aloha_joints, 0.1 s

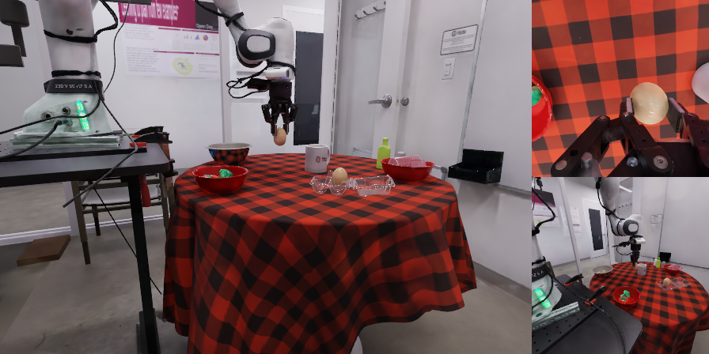R joints 7 34 -13 -119 15 152 66, 580 -64 153, 1 1 -100, 99 13 1, 42. Camera 128 -961 248, 39 89 -24, 91 -41 0
[0.122, 0.593, -0.230, -2.076, 0.263, 2.657, 1.150, 0.48]

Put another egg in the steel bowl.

[0.261, 0.489, -0.216, -2.229, 0.213, 2.707, 1.216, 0.03]
